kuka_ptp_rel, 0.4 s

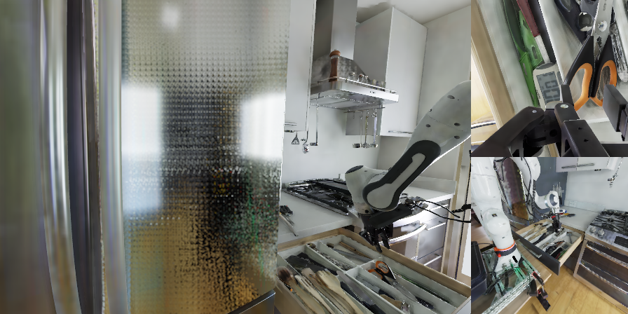R joints -7 3 3 -141 -29 132 33, 423 -100 9, -18 -36 -92, 23 89 -39, 32. Camera -46 730 429, 93 -35 -9, -35 -94 3

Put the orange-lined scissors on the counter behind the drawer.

PTP_REL {A1 0.86, A2 7.40, A3 -0.83, A4 3.13, A5 -4.28, A6 2.50, A7 7.14}
GRIP(31.5)
